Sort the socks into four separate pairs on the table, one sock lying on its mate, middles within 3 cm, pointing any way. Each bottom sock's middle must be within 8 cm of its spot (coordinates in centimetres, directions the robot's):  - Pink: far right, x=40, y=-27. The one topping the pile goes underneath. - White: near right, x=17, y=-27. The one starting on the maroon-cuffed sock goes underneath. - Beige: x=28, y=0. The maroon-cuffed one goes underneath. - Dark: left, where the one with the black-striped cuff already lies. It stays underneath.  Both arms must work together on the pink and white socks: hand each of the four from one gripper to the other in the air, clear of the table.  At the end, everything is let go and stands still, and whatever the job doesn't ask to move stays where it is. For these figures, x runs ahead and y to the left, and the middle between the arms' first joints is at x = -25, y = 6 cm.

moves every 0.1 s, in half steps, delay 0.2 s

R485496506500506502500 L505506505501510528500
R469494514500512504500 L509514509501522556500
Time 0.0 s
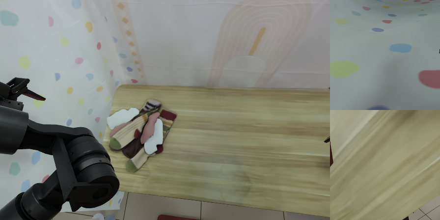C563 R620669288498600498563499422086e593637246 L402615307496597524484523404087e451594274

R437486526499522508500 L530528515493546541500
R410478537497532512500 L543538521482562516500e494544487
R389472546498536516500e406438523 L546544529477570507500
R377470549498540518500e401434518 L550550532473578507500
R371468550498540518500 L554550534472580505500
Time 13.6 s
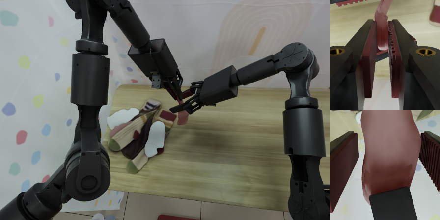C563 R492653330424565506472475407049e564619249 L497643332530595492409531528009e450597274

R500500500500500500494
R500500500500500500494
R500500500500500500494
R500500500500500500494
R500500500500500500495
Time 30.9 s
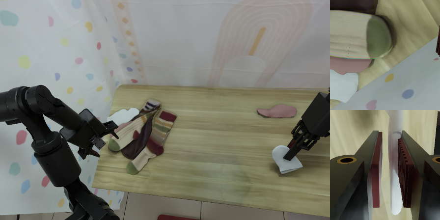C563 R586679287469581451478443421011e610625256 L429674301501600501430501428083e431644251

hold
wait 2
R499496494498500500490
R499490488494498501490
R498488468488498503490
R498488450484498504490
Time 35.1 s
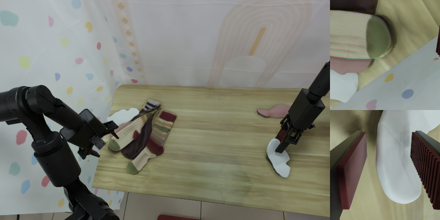C563 R588693301482589458477455414042e606617260 L429674301501600501430501428083e431644251

R519424506499494488535
R508418503497496490522
R502438504497498494514
R500458504
R500480502
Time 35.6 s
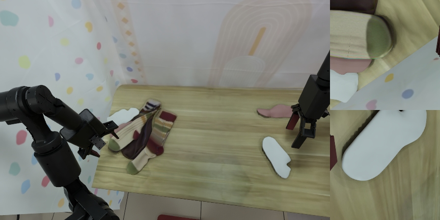C563 R592675303491590457477456413084e605610264 L429674301501600501430501428083e431644251

R500494500
hold
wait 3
R488508503502492502500e490502499
R451526514509476505500e467514494
R400546526519458510500e436526488
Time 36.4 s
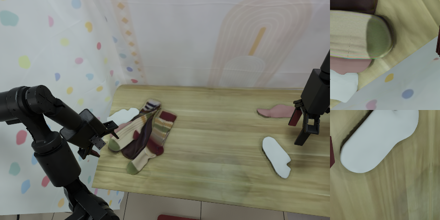C563 R592673303492590457479456413084e601608264 L429674301501600501430501428083e431644251

R349556532526442517500e406538475
R304556532533430522500e385538464
R267544524537422524500e375536451
R241524511539420525500e372528441
R234500496542422527500e375522431
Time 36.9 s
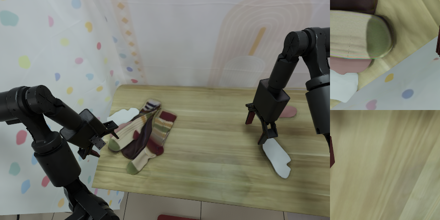C563 R551687311496598478537481409084e581615257 L429674301501600501430501428083e431644251

R244476481540428527500e388516427
R275460469535440524500e407506433
R327456467527456521500e431502444
R397468478516474512500e459500465
R458488489507492505500e484498486
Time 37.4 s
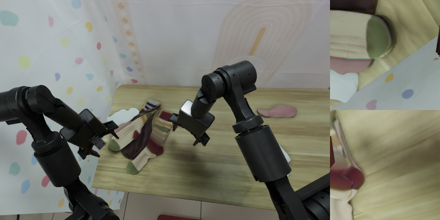C563 R491680308478597506583522448084e556618243 L429674301501600501430501428083e431644251

R492498497
hold
hold
hold
R492510497500500498460
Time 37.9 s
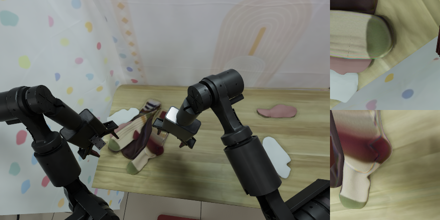C563 R486679307475597507584525452084e552618239 L429674301501600501430501428083e431644251

R485520494500500498460
R472542485500498498460e507498507
R457560477498498496477e505492507
R459572477497498494500
R463576478
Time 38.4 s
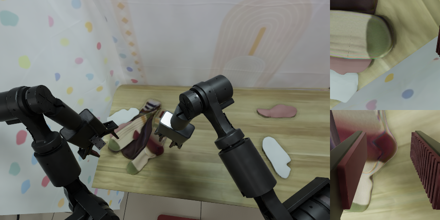C563 R480688304477597506584523452030e552618239 L429674301501600501430501428083e431644251

R474558485
R489546489e512492515
R496530497e519490522
R504520502
R497510506500498498470
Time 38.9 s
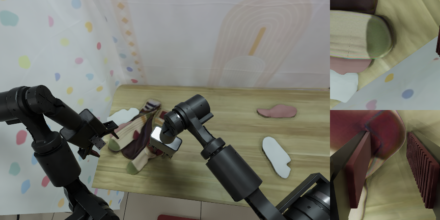C563 R474701301478597506584522451030e551616240 L429674301501600501430501428083e431644251

R489502507500498498469
R500500500500500500500
R500500500500500500508
R498504500498500498508
R500498500500500500507
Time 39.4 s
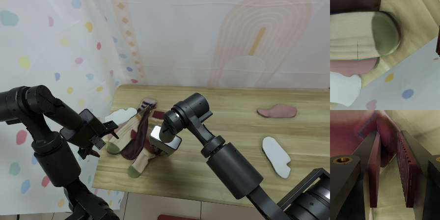C563 R474701300479598505585521451013e552615241 L429674301501600501430501428083e431644251

hold
Re500500500
hold
hold
hold
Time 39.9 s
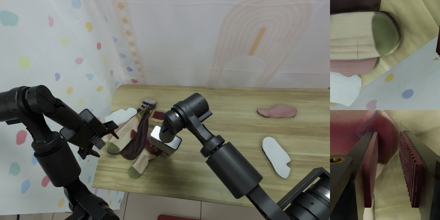C563 R474701301479598505585521451018e552615241 L429674301501600501430501428083e431644251

hold
R502500502502500502514
R505498505504500503514
R504504502502500502510
R502508500e518500514
R500506500e516496516
R504502503
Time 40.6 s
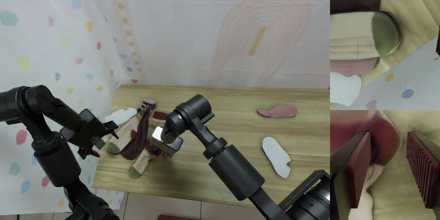C563 R474701301477597507584523452030e554617241 L429674301501600501430501428083e431644251

R495498507500500500470
R489498507500500500470
R489498505500500500481
R493498505500500500488
R496498502502500500488e507492509
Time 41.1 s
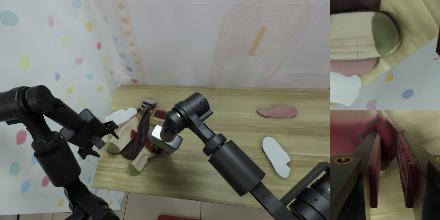C563 R473701303478597507584523451013e554614243 L429674301501600501430501428083e431644251

R498500500502500500488e511498509
hold
hold
hold
hold
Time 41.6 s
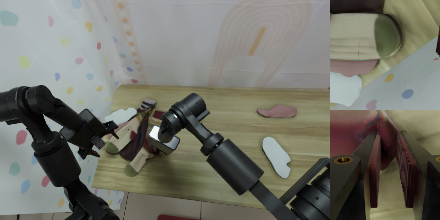C563 R472701302478597507584523452013e554612244 L429674301501600501430501428083e431644251

hold
R504496498
R508492497500500502490
R524488497
R542486495500502500490
R564492498498506498490e565536518
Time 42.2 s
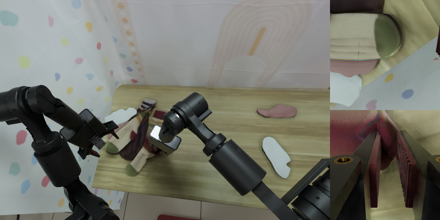C563 R474699302477597507584524452013e559616245 L429674301501600501430501428083e431644251

R580496498498508498490e579538521
R593500507500514496490
R598502510497522494490
R601502516495528495490
R601502522495532495490
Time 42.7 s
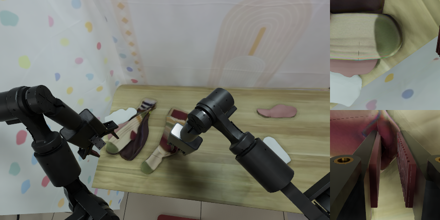C563 R495698302480598508578520441012e574625247 L429674301501600501430501428083e431644251

R599502522497532492490
R595502519497530492490
R578506515498522496490
R564510510498516498490
R539510503498510498490
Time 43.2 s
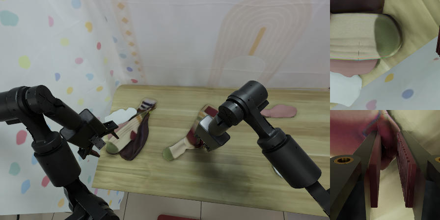C563 R519698307488599509560515422012e586630248 L429674301501600501430501428083e431644251

R520508500
R508502499
hold
hold
hold
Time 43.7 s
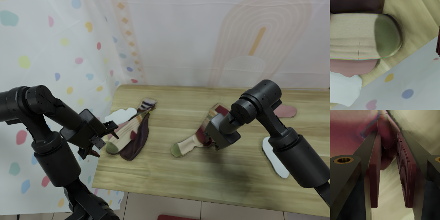C563 R524699307488599509557514419012e590632247 L429674301501600501430501428083e431644251

R500502500500500500539 L492510503500500500460
R500500500500500500539 L486522504500500502460
R500500500500500500533 L472546505501500506460
R500500500500500500513 L461566507501500508477e454536469
R502492500 L460576505501500506500e447540464
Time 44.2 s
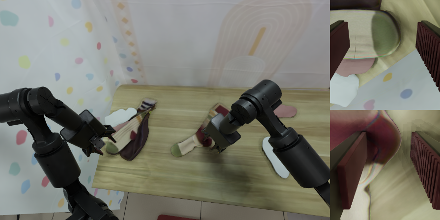C563 R524699307488599509557514419048e591632247 L425679302498600501430500428035e428646248

R504484502 L460578505501502506500
R514466500500502500500 L476564501
R522450499498504500500 L490548499500500502500
R538432501496512502520 L498530498e470514487
R551418502497522504520 L500518498e467510496
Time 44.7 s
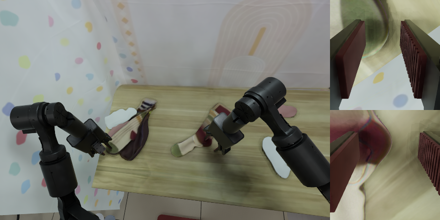C563 R528694306489599507556512418049e593631249 L418696303494600502430497428029e421653241

R569412506495528505531 L498508504500502502470
R581410506491532505521 L507502509500500502470
R592420513491534505514 L507500509500500500481
R599430516493534505505 L507500507500500500489
R609444521493534505500 L504500503500500500489e489500507
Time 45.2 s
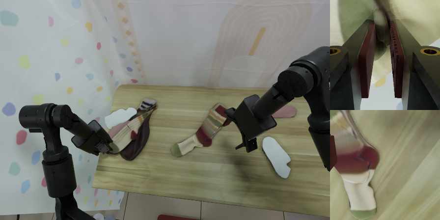C563 R546672307486599503531507405084e601627253 L420698304494600502430497429012e417654240

R614454524491534507500 L502500502500500500489e487500506
R605462521491530505500e541486509
R595464521493526505500e535484510
R566474514496520502500
R543484509498512502500
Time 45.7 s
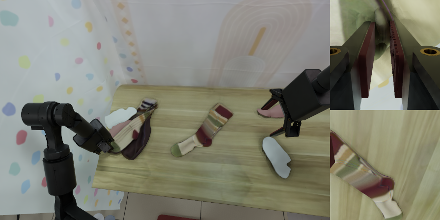C563 R572659313482598501503501400084e611622257 L421698305494600502430498429012e417654241

R521494504
R506500501
hold
hold
hold
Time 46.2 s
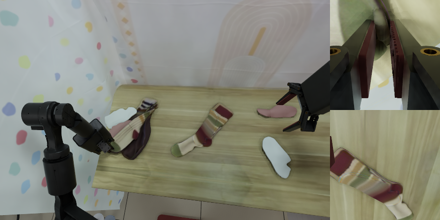C563 R578657314481598501497500400084e614621257 L421698305494600502430497429012e417654242

L500492502
L502484504
L507470507
L509456511
L516434518500500500492
L523418525500500500492
L530404535502500500492
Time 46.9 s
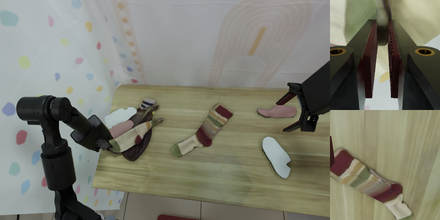C563 R578657314481598501497500400084e614621257 L422689306494600501430497429008e419649249

L535394540
L546388545502502498492
L554386548502504496492
L574398543505512487492e557416552
L587408540506520481492e561422535
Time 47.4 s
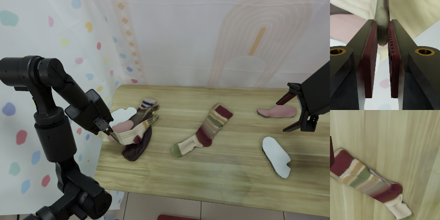C563 R578657314481598501497500400084e614621257 L433663316495600502429497430008e427634265

L609428531505528473492
L624442525506538467492
L633458518508542465492
L639468513508542463492e558466483
L642480509506536467492e565466474
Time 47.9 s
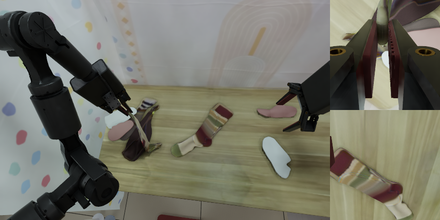C563 R578657314481598501497500400084e614621257 L461645324520598505414520453008e440618271

L646488505503530471492
L643500501503526477492
L641512499504520483492
L642520495500518486492e547474470
L642522493499516488492e538470479
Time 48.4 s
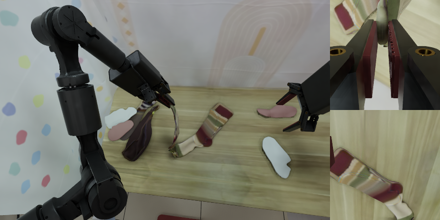C563 R578657314481598501497500400084e614621257 L498644326544590500412543478008e451611267

L642522493501514490492
L640522493503516490492
L630526494504516485492
L620530495508518483492
L588532497508514485492
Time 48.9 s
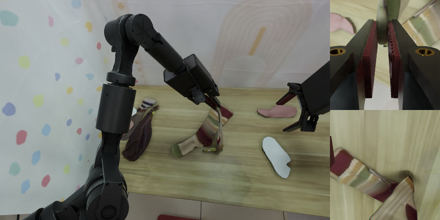C563 R578657314481598501497500400084e614621257 L535651325553585495415553492008e457606264

L558536497505510489492
L512538497500504500492
L475540495497498508492
L443534493495496513492
L418532490492494517492e486524500
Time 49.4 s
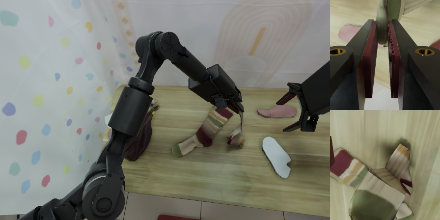C563 R578657314481598501497500400084e614621257 L546660325557582494418557500008e456607264

L408534491492494521492e484524500
L402538490492496521492
L400542490494496521492
L400546490498498520492
L402552492500498520492
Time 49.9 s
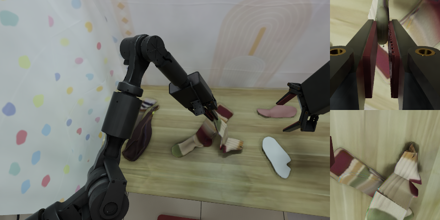C563 R578657314481598501497500400084e614621257 L522669322542590490409541492008e453614263

L408558489500496520492
L414560490500496518492
L416560492500496518492
L431556492502496514492
L443554493501498510492
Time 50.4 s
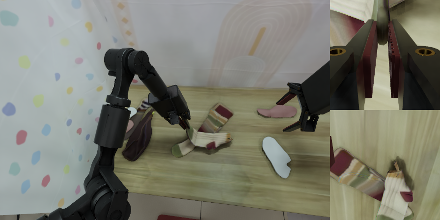C563 R578657314481598501497500400084e614621257 L498684320526596492404525490008e447625260

L457544493501500508492
L469534496
L482522498502498502492
L490514499
L496506500
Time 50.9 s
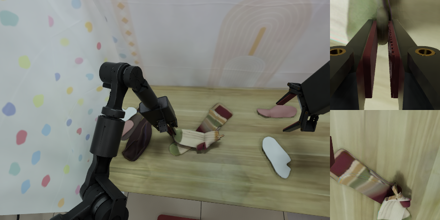C563 R578657314481598501497500400084e614621257 L487694318520598493402519489008e442632257

hold
hold
hold
hold
hold
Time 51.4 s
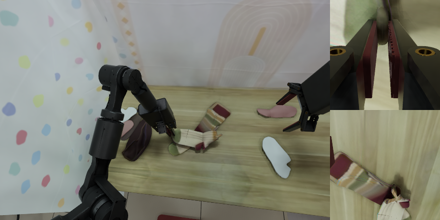C563 R578657314481598501497500400084e614621257 L487695318520598493402519488008e441634256

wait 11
L502494500502500498492
L506488499
L512478501500502496492
L516470502499502492492
L523456503499502490492
L529446503497502490492
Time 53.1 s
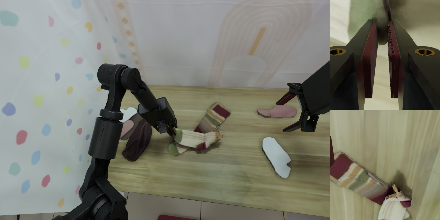C563 R578657314481598501497500400084e614621257 L489691319523597494403522489008e442632257

L537432504498502486492e531464510
L541420505500502484492e537460508
L549408504498500482492
L553400508500502482492
L555398507502502482492
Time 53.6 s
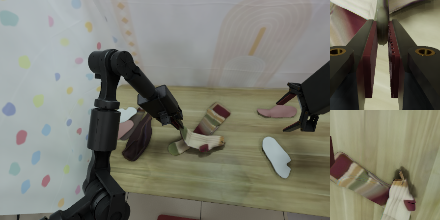C563 R578657314481598501497500400084e614621257 L499673319535593491407534491008e448624260

L557400507502502480492e541440507
L563402508502502482492e545436503
L569404506500500482492
L573414505502500482492
L576424509502500484492
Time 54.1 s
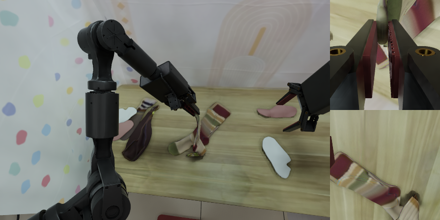C563 R578657314481598501497500400084e614621257 L515647321550586492414550492008e455611263

L582438508502500484492
L584450508502500484492
L588464508500502486492
L590474509500502486492
L584482508504502485492
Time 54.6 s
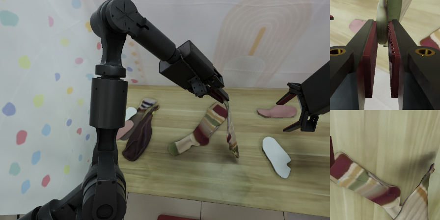C563 R578657314481598501497500400084e614621257 L536633323562578493422562493008e459602264

L577490507506504485492
L567496506506504485492
L559500505506504485492
L547502502505504489492
L536502502503502494492
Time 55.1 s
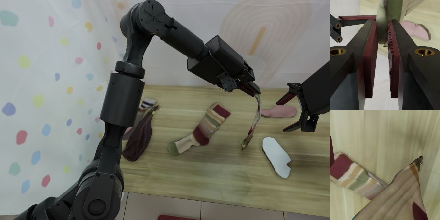C563 R578657314481598501497500400084e614621257 L556629326573569495431573499008e460598265

L526500501503502496492
L516500502
L508500501e493506505
Le493508505
hold
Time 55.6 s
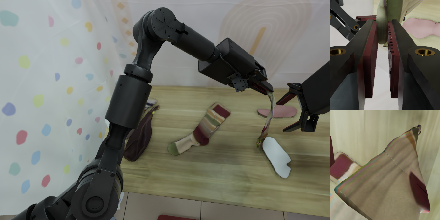C563 R578657314481598501497500400084e614621257 L562630326575566495434575501008e460598265

hold
hold
hold
hold
hold
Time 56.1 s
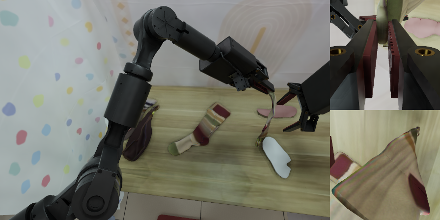C563 R578657314481598501497500400084e614621257 L562629326575566495434575502008e459599266

R497498494500504500500 L501504506502498498492
R497496488 L500508514502494498492
R491494477500506502500 L501516526500488500492
R486492467498512502500 L502522536500486500492
R486492463498512504500 L502526550502480498492
R486490463500510504500 L502528562502474498492
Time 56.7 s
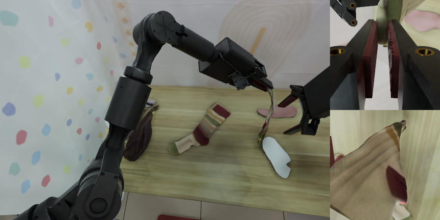C563 R577656310481598501490499400084e614623256 L563631332576565501435576497008e459601265

R489494473500508502500 L495528555500476502492
R492496483500506502500e509508493 L486524548498480502492
R497498490e518502496 L470520532498486504492e489516505
L458520517497490508492e488518503
L442522501495496513492
